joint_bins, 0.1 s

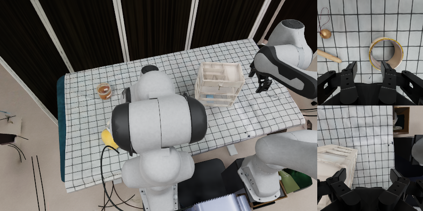R joints -1 -41 -1 -154 0 112 45, 324 -259 304, -2 1 -100, -100 3 2, 85. L joints -1 -11 -4 -162 -1 152 39, 369 222 118, 1 0 -100, -100 -5 -1, 45. Camera -188 284 1106, 50 -9 -86, -17 -99 0

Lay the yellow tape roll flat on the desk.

128 128 128 128 128 128 128 255 128 130 128 128 128 130 128 135
